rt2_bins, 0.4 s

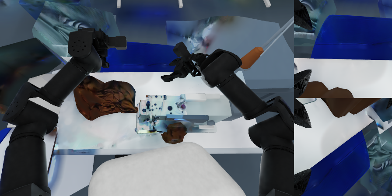R 599 -75 153, 33 57 -75, 86 -50 0, 91. L 649 238 205, 34 -1 -94, -94 -3 -34, 87. Camera 158 13 867, 36 1 -93, 3 -100 0

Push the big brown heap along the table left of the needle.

0 128 128 128 128 128 128 5 128 128 104 129 130 128 11
